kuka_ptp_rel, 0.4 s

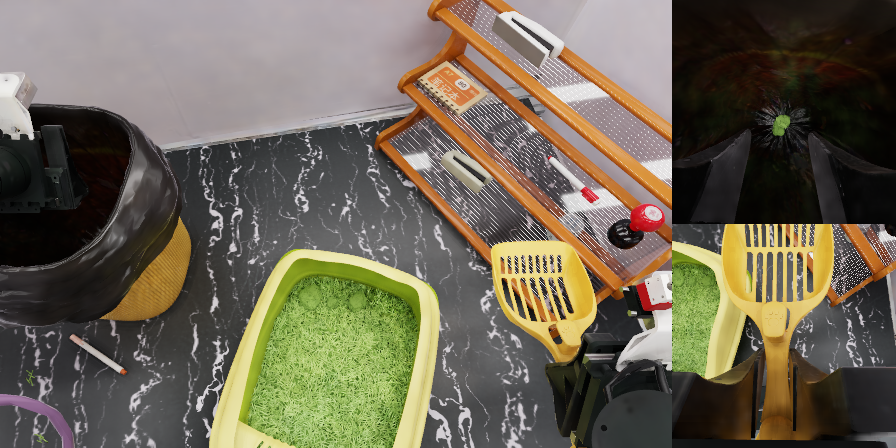R joints 48 53 77 -82 38 45, 173 -244 298, 75 -12 -65, -16 -99 0, 24. L joints 2 118 126 -54 8 10, 520 311 248, 69 -11 -72, -16 -99 0, 57. Camera 150 -7 743, 44 -7 -89, -17 -98 -1

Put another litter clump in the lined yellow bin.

R: GRIP(0.0)
L: PTP_REL {A1 0.05, A2 -3.17, A3 10.33, A4 -4.44, A5 3.08, A6 -0.45}
L: GRIP(57.1)
